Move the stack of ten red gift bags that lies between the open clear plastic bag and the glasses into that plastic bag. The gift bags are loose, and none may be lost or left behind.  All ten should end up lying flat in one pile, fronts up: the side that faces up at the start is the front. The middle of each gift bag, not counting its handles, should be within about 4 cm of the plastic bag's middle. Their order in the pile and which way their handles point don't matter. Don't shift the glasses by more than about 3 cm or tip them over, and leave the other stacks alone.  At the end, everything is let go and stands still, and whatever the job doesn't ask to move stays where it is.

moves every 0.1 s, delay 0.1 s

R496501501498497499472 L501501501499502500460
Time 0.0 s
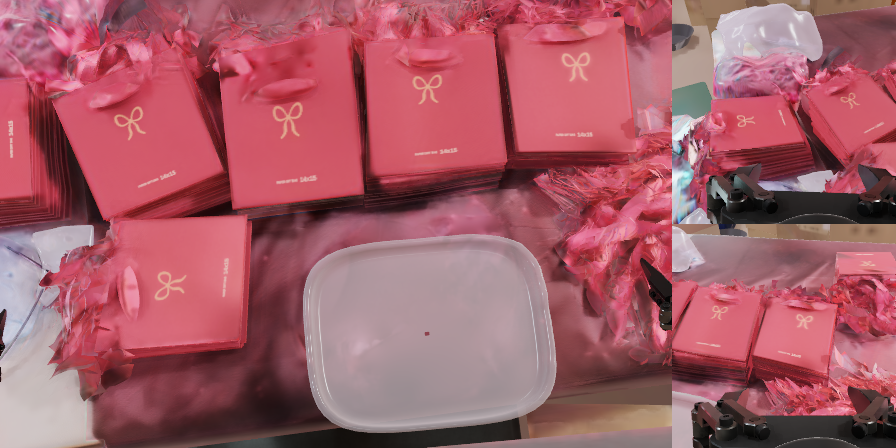C575 R580720308470560574594504534090e611650164 L414720292513560579599500484090e427674150

R492502503497493499472 L502502501499503500460
R483501507495487497480 L503503503498507501460
R478504509493483496495 L505504503497510501460e462483508
R468503512492476494500e562484566 L506506505496513501460e450478513
R464505513491473492500e567476587 L507510504495515502471
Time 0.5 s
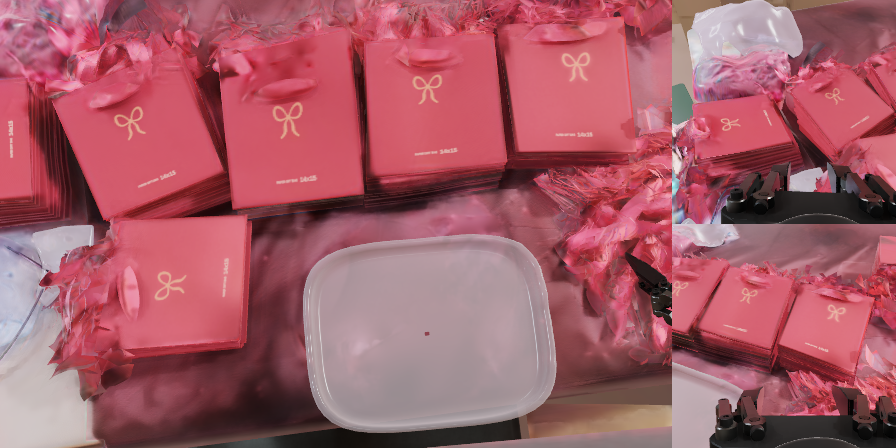C575 R572722310460568561586505551063e623649177 L416721294522563575596500472028e417670153

R458507511490471490500 L508510505495517503487
R456507510491472490500 L508510505494517503500e450479529
R455506511494474490500 L507510506494517503500e450475533
R455507509495476490500e518467607 L509511505494518503500
R455508506496478490500e505464604 L509511504495518503500
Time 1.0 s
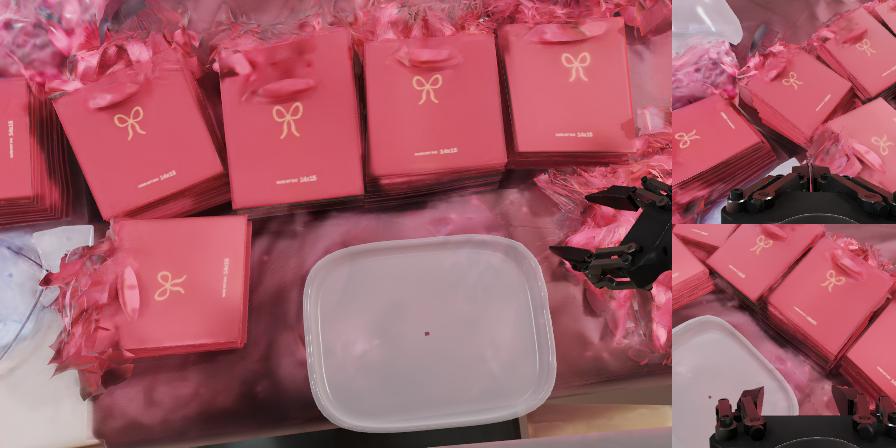C575 R552726314451582530558505582063e644639221 L421725297539571559583500445004e392660166

R455509503496479490500 L508510505496517504500
R453510498496481492500 L507511505496517505500
R454509499498483493500e471467589 L508510506496518505500e467472547
R455509499499485493500e463464584 L507510506496518505500e470468550
R458508499500486492500 L508510505496517505500
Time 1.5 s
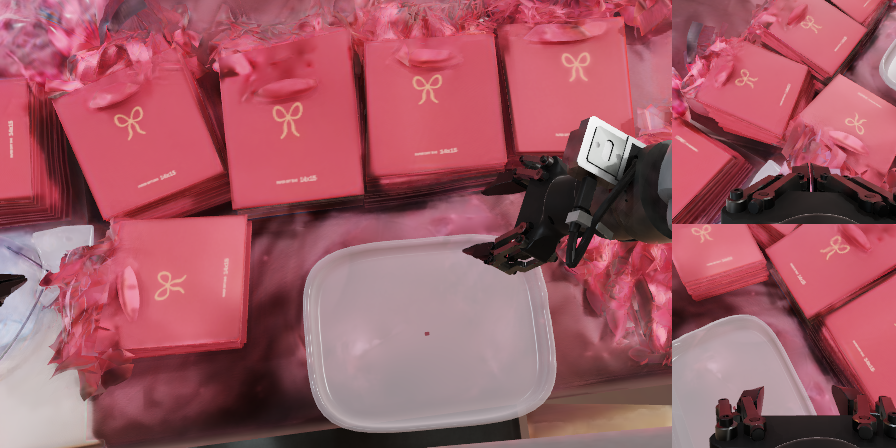C575 R530730315456589511532504595063e638625266 L426729300550577539562500421004e375649187

R455507497500488494500 L508511504496517505500
R454509494500489495500e448480561 L508510505496518505500
R454509492500491496500e444480555 L506510505497517506500
R456509492501491495500 L505510505498517506500
R454509490501493497500 L507511504498517506500
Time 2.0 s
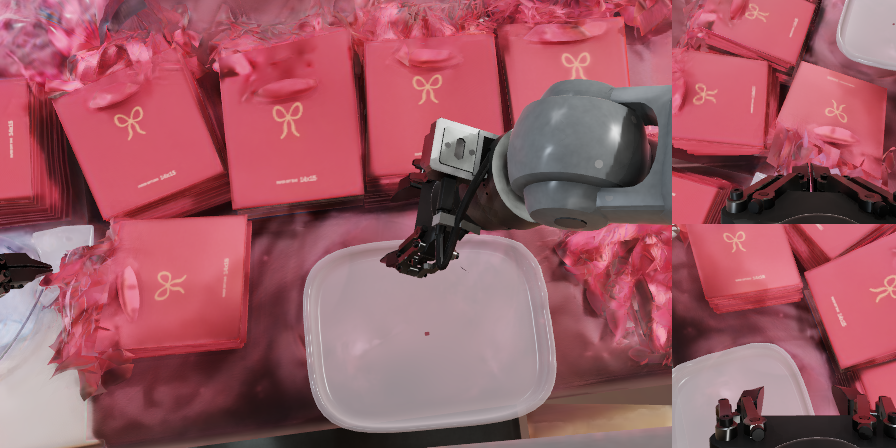C575 R509734313463593505517502599063e615615296 L430734303552583519534500406004e366630215

R453509487500494498500 L506512505498517507500
R456508485500496498500e442490531 L507510504498517506500
R457507486500497499500e439485527 L507508505499516505500
R465507488501496498500 L506507505499513504500
R469506490501497499500 L505507504500511504500
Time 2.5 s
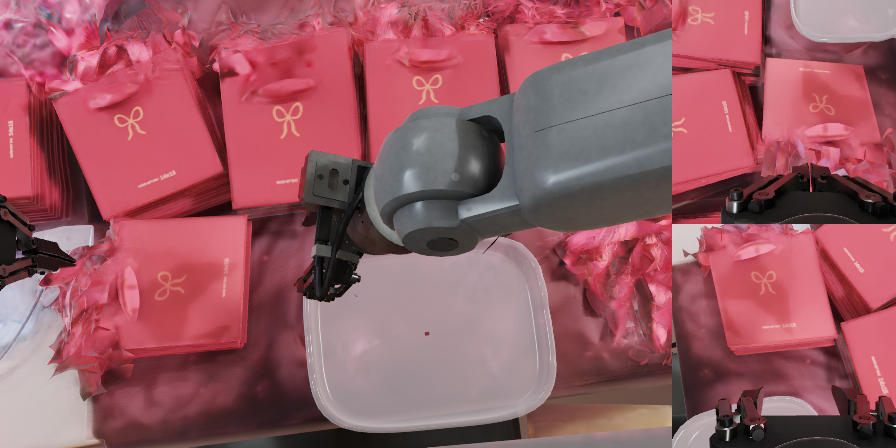C575 R488737307465594503511501599063e590612310 L434738305547588502505499400004e369617241

R474505490e460491510 L503505504500509504500
R478504490e461486507 L503504503500508503500
R488503496 L502502503500506502500
R491502497 L501502501500504501500
R495501499e488494501
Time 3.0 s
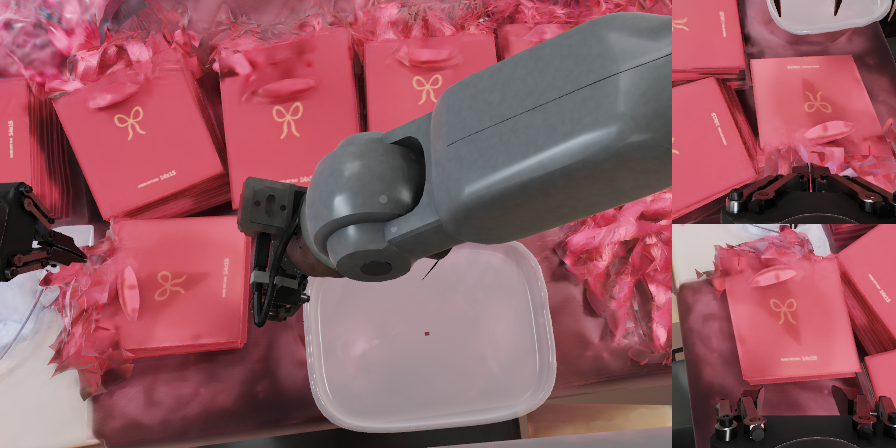C575 R478739303466594503510501600063e575609314 L436740307542591496492499400004e373614251

R497500499e491494500
hold
hold
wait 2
R499510498500500498500 L501510499500500502500
R498520496500500496500 L501520497501500504500
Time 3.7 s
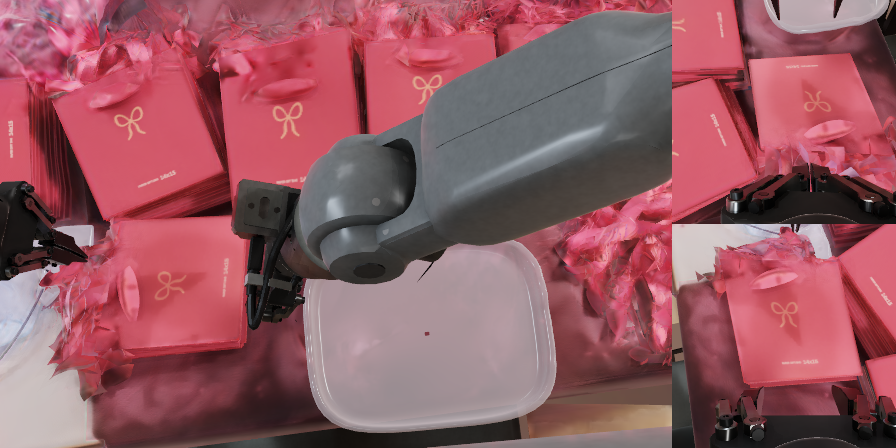C575 R477740303466594503510500600063e571609315 L436741307542591495491499400004e373614253

R498533493499500494500 L501532494501500506500
R499541493499500493500 L502538493500500506500
R499542494499500492500 L503539493499501506500
R500525494499500495500e486523504 L500522497500500504500e507509515
R499509496e504518502 L500507499e501504503
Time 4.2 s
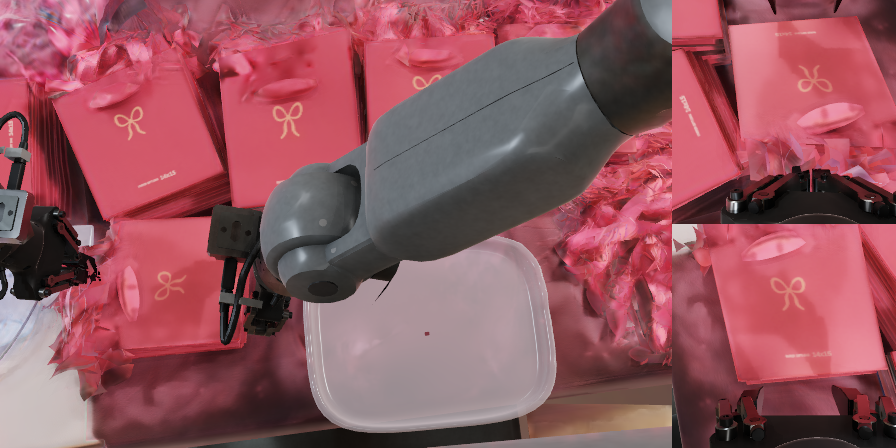C575 R477755302476597503510500599063e560618317 L437756305532594496490499400004e377618262

R499515498499500498500 L500514500501500502500
R500514499e499518501 L500514499e504507509
R500515498500500497500 L500515498500500503500
R499508498e499513501 L499508501e503504506
R499512498500500498500 L500511498500500502500
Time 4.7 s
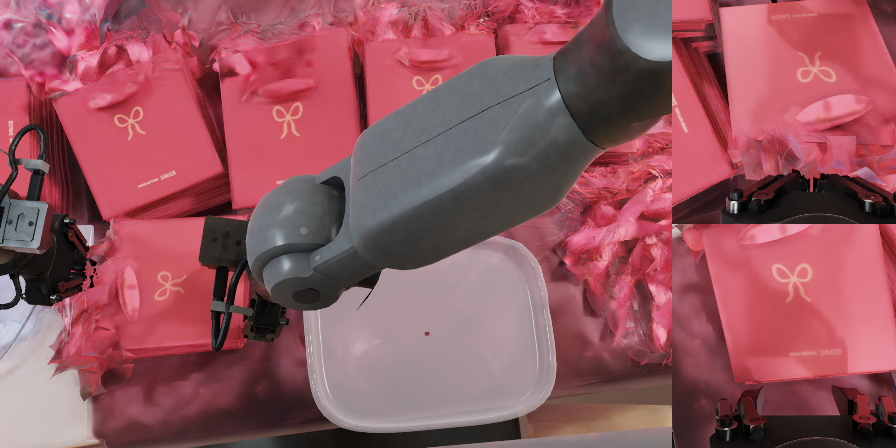C575 R477761301479598502510500599063e559626318 L437762305529596497490500400004e379621266

R499508499e500511500 L500508501e503504505
R501506500 L500506500
R500504500 L500504502
R501503500e496499500 L500503501
Re496498500
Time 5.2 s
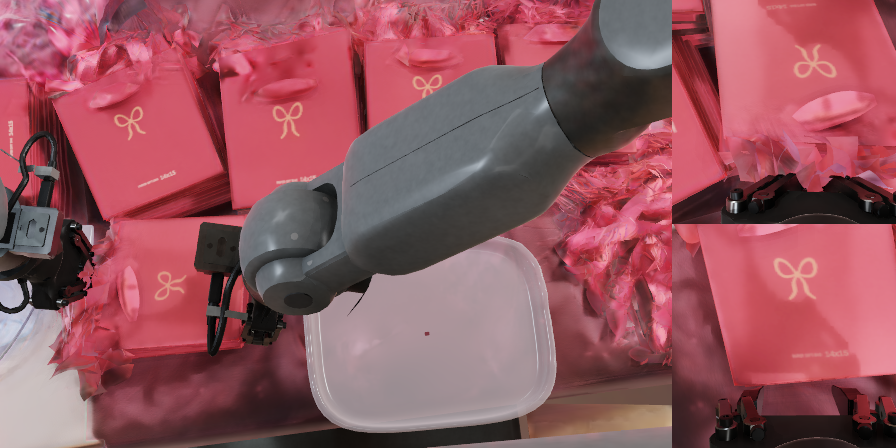C575 R476764301480598502511500599063e558630318 L437765304527596497490499401004e380623268

hold
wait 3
R500501500 L500501500
R500503500 L500502500
R500504500 L500503499
R500504500e495499500 L500504500
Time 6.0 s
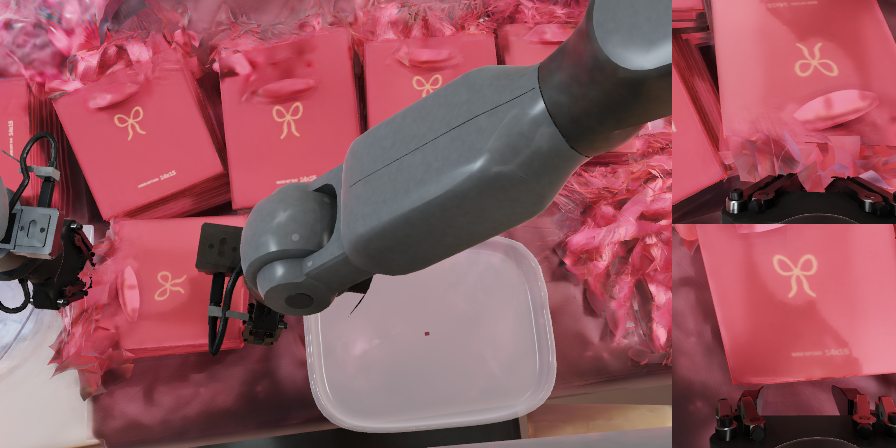C575 R477765301481598502510500599063e557629318 L437766305527596497490500400004e380623269

R500504500e495499500 L500504500
R500503501 L500503500
R499503501 L500503500
R499504501 L500503500
R500504501 L500503500
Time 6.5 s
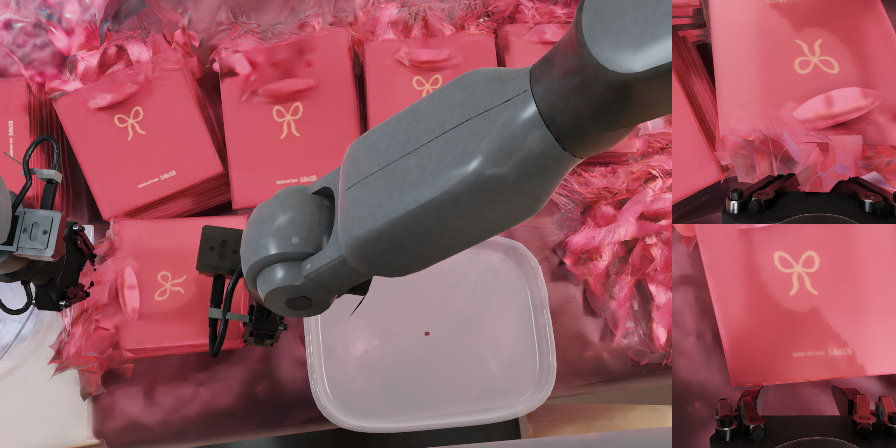C575 R476767301481598502510500599063e556630318 L437768305527596497490500400004e381624269

R500504500 L500503500
R500504500 L500504500499500499500
R500500500 L500500500500500500500
L500500500500500500500
hold
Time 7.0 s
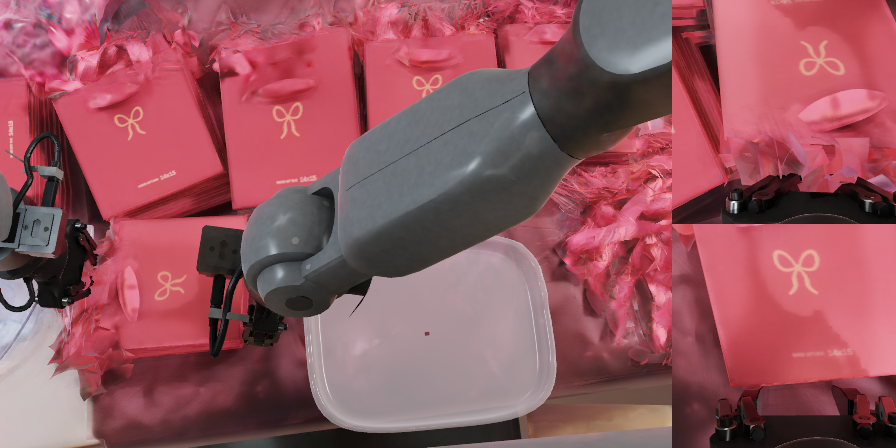C575 R476767301480598502510500599063e556630318 L438768305528596497490500400003e381625270

hold
R496500501500500502500 L503500498499500498500
R491499501500500504500 L508499498499500497500
R490499501500500504500 L509499499500500496500
R490499502501500504500 L510499498500500496500
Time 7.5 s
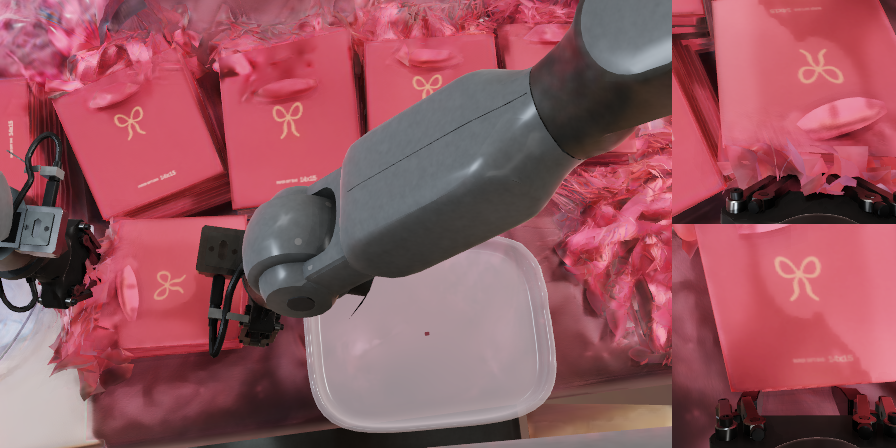C575 R474767301478597502510500599063e556630318 L439768305531595496490500401003e381625270

R490498503501500504500 L509499498500500496500
R488497503500501504500 L511497497499500496500
R487496503500501504500 L512496497499500496500
R485495504501501505500 L514496497500500496500
R484491504501500505500 L515493496500501495500
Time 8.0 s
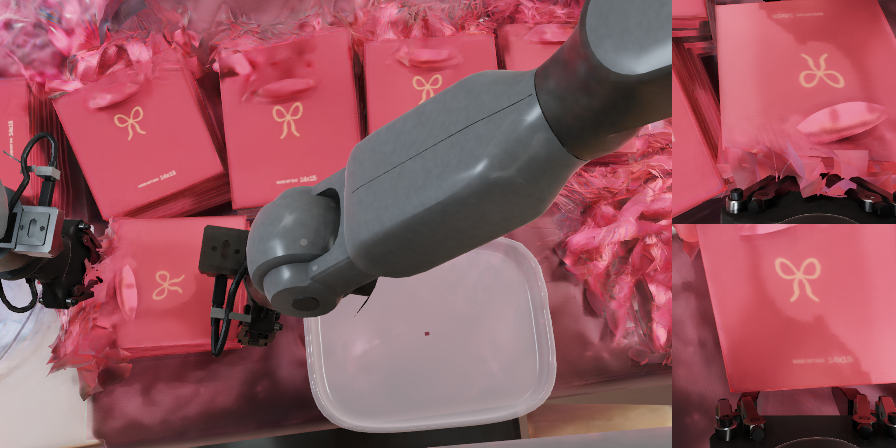C575 R474767301476597502510500599063e557631318 L440768305534594497491500400003e380626269

R483488504501500506500 L517490496499501495500
R482480504501500506500e507495500 L518483495499501495500
R482474505501500505500 L519478496500501495500
R482470505501500505500 L518475496500501496500
R481469504501500505500 L517474495499502496500
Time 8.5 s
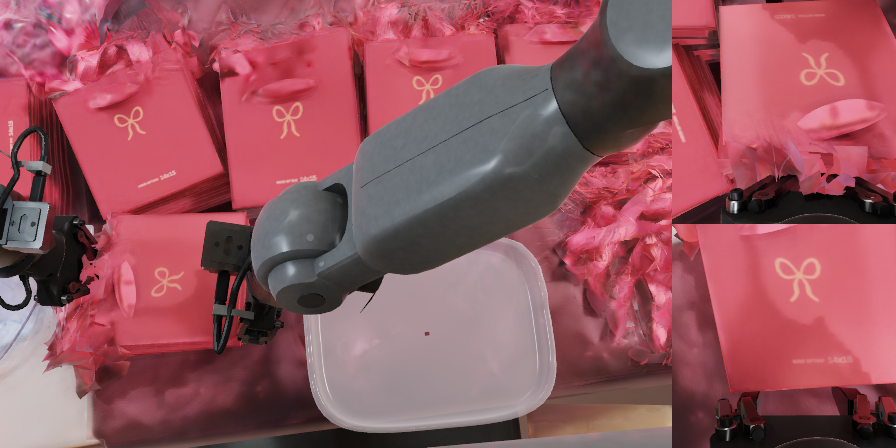C575 R474763301475597502510500599063e560629318 L440764305535594497492500400003e379624266

R482472504501500505500 L518477495499502496500
R481475504502500505500 L517481495500502496500
R482482504501500505500 L518487494500501496500
R481487503501500505500e496493500 L517491494499502496500
R481489504501500505500e495494500 L517494494499502495500
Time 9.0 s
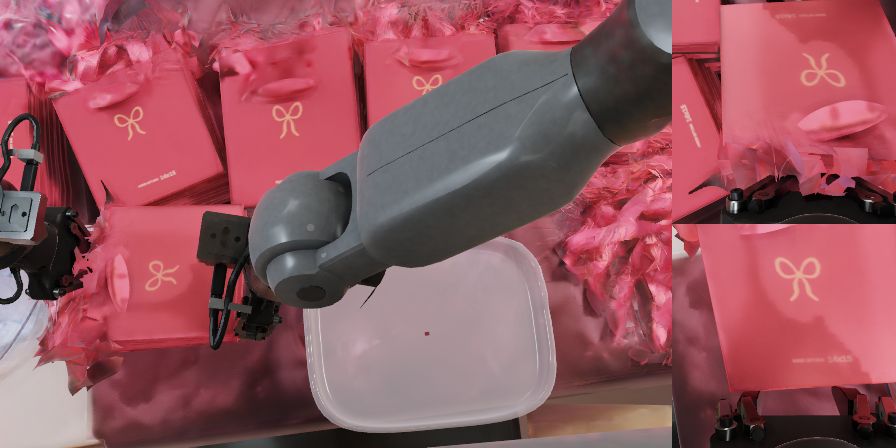C575 R474756301474597502511501599063e562624318 L440757306535594497492500400003e377620263

R481490504502500505500 L517494494499502495500
R481490504501500505500 L517494495500501496500
R481490504501500505500 L517494495500501496500
R481491504501500505500 L517494494499502496500
R481491504501500505500 L517494494499502496500
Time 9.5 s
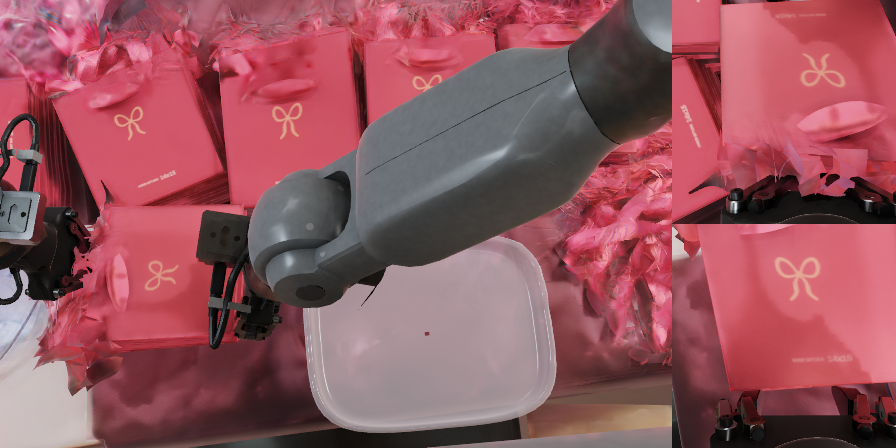C575 R474756301475597502511501599063e561623318 L440757306535594497492500400003e377620263

R481491504501500505500 L517494495499502496500
R481491505502500505500 L517494495500502496500
R481491505502500505500 L517494495500502496500
R481491504501500505500 L517494494499502496500
R481491503501500505500 L517495493499502496500
R481491504501500505500 L517495494499502496500
R481491504501500505500 L517494495499502496500
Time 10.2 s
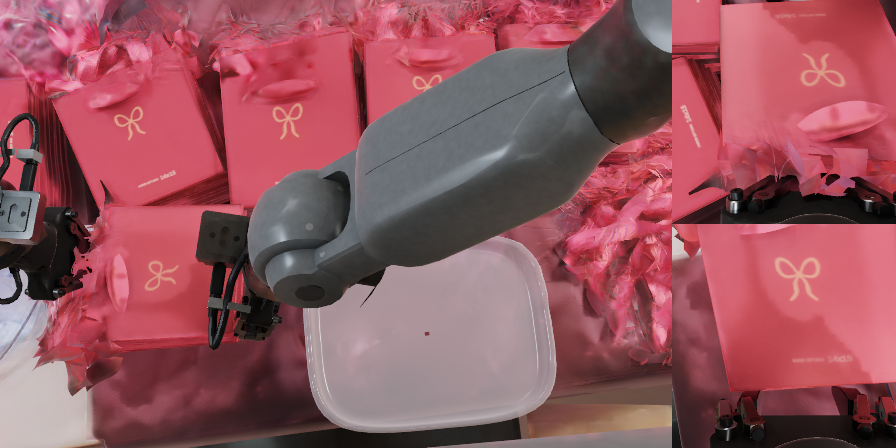C575 R474756301475597502511501599063e561623318 L440757306535594497492500400003e377620263

R481491504501500505500 L517494494499502496500
R481491504501500505500 L517494495500502496500
R481491505502500505500 L517494495500502496500
R485490504501500505500 L521494494500502496500
R488489503501500505500 L524493492499502496500
R495488502501500505500 L531491491499502495500
R500488503502500505500 L536489491499501495500
R508489501502500505500 L544489490500502496500
